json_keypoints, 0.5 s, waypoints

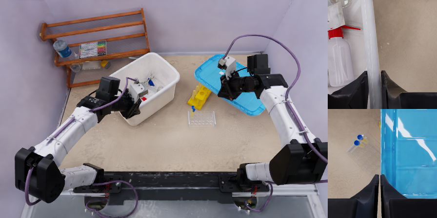R 323 -213 212, 47 56 -68, 72 -69 -8, 2. L 278 135 162, 40 -61 -68, -84 -54 0, 17. Camera -143 6 898, 50 2 -87, 0 -100 -2
{"right": {"points": [267.1, -280.4, 294.0, 315.1, -205.5, 212.8, 330.9, -220.7, 211.1]}, "left": {"points": [230.5, 208.3, 244.3, 262.6, 124.9, 162.3, 293.6, 144.9, 162.3]}}

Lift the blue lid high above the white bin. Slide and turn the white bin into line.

{"right": {"points": [272.6, -278.4, 318.2, 327.1, -200.9, 243.9, 342.3, -214.0, 244.1]}, "left": {"points": [234.7, 209.9, 249.3, 274.3, 126.5, 171.8, 293.6, 138.7, 171.9]}}
